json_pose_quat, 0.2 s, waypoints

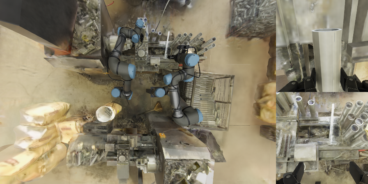R 372 -351 1329, 46 -3 -89, -2 -100 2, 87. L 639 68 1044, -13 26 -96, -99 2 14, 46. Camera 51 10 2105, -4 -1 -100, 0 -100 1
{"right": {"position": [0.372, -0.351, 1.329], "rotation": [0.013, 0.971, -0.008, 0.237], "gripper": 0.087}, "left": {"position": [0.639, 0.068, 1.044], "rotation": [0.041, -0.687, 0.712, 0.140], "gripper": 0.046}}

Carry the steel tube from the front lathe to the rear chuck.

{"left": {"position": [0.640, 0.038, 1.043], "gripper": 0.006}}
